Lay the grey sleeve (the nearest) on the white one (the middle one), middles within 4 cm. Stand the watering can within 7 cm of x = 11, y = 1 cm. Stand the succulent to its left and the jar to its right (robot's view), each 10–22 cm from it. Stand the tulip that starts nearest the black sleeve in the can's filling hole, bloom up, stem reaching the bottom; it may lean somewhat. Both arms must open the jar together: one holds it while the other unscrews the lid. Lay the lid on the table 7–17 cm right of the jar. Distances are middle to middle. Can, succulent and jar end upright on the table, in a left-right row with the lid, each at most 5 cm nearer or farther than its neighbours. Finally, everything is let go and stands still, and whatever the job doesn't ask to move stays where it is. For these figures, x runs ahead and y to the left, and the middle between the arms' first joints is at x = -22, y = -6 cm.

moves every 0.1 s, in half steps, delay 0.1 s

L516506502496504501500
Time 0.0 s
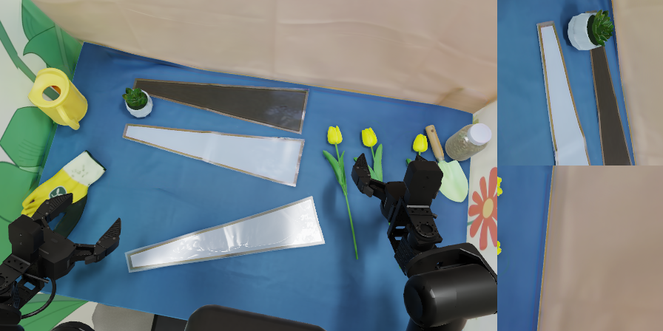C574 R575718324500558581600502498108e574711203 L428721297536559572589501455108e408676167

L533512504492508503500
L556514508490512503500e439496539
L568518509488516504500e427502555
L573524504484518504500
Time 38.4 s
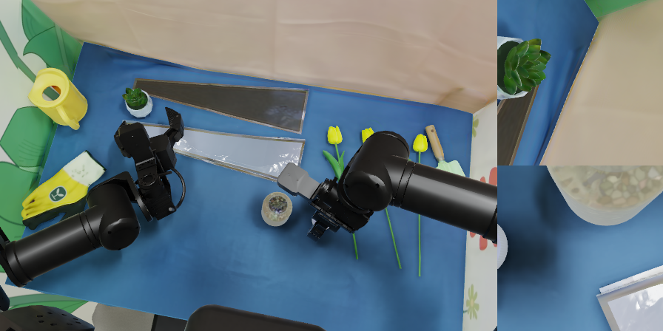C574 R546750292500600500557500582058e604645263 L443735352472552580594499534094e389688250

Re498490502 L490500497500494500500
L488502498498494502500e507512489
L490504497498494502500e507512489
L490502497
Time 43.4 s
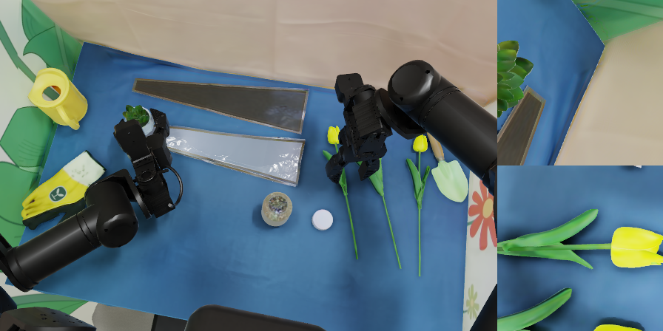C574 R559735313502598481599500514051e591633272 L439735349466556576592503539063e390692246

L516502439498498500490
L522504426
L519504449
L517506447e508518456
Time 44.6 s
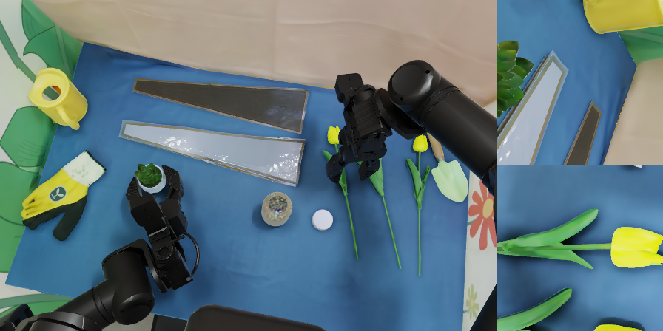C574 R559735313502598481599500514051e591633272 L448738315465553577591500542063e396700216

L502540486e536514442
L494536489
L496514499498498502524
L498504500500498500524e509504491
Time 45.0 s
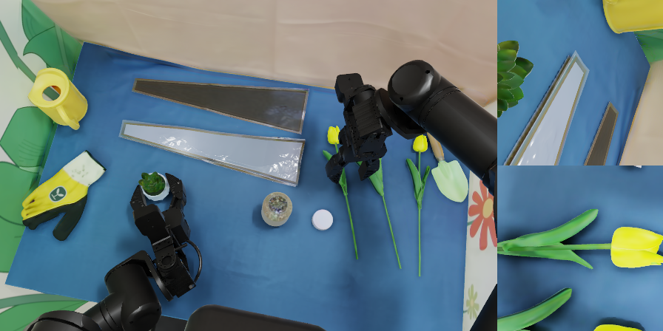C574 R559735313502598481599500514051e591633272 L448744313465553577591500542065e400702209

L500500502500500500520e507502493
L500502498500500500509
hold
hold
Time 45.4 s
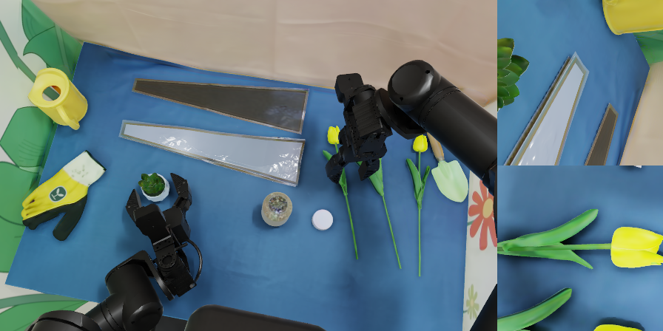C574 R559735313502598481599500514051e591633272 L448744314465553577591499542086e401702208

hold
hold
L506494487
L511484474
L515462460
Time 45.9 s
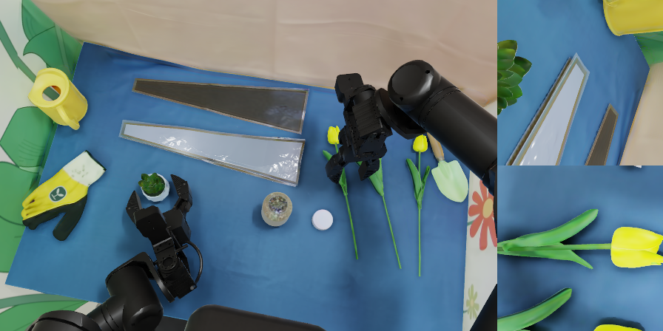C574 R559735313502598481599500514051e591633272 L448743312465553577591499542086e401702206

L517444449500500498500e521488433
L492428475503500494490e516482427
L458424502505496491490
L441432528507494495470
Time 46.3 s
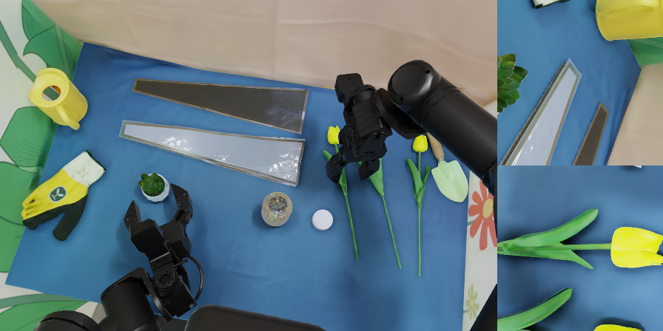C574 R559735313502598481599500514051e591633272 L449732305466553578591496542082e403699197

L442452534508496499475e492486483
L440458536508496501483e501490478
L457474522504496499494
L455480528504496501494
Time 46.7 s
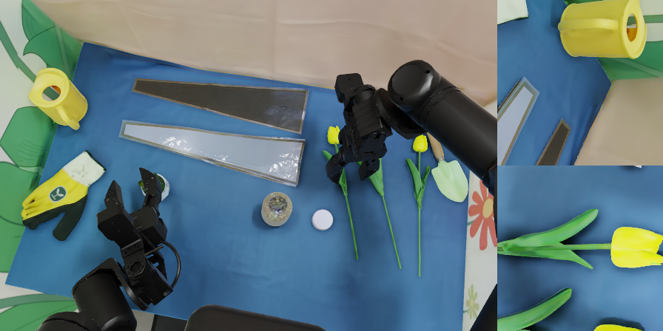C574 R559735313502598481599500514051e591633272 L438722312465550579589492544055e400696195

L446486536505496503495
L435482543507496505500e494498503
L454488531505498503500e502500498
L451496529503496506500
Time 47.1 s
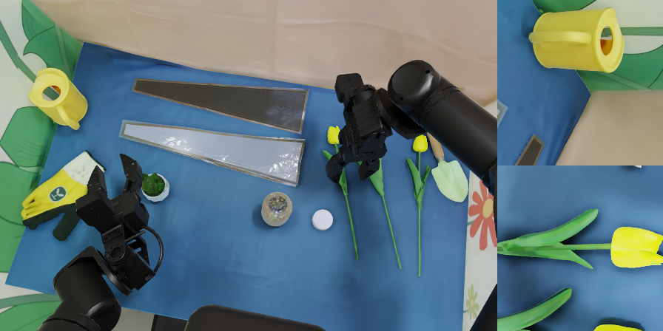C574 R559735313502598481599500514051e591633272 L429720318464548580589492545051e398695196

L445502538503496508500
L436502545505496509500
L454500533505496505500
L459502528505496505500
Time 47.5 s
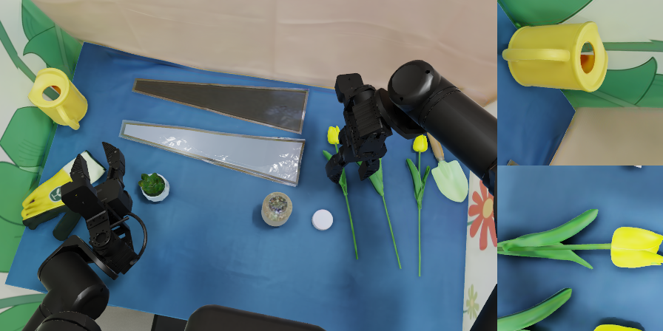C574 R559735313502598481599500514051e591633272 L419721325460545580588495547051e396695198

L462504530503498506500
L460504530503496508500
L467502525503498506500
L474502520503498504500
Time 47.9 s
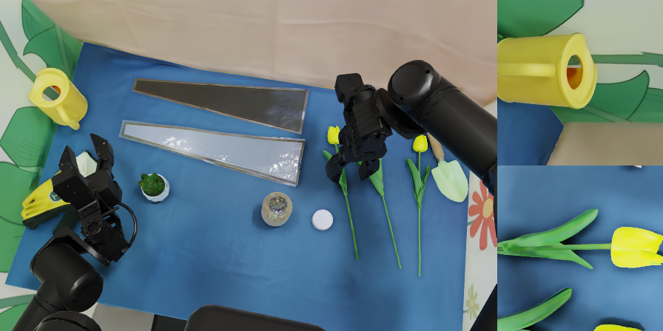C574 R559735313502598481599500514051e591633272 L412723330457542580588498548051e396696201

L478498515e507506505
L484498514
L486498512503498504500
L487500510
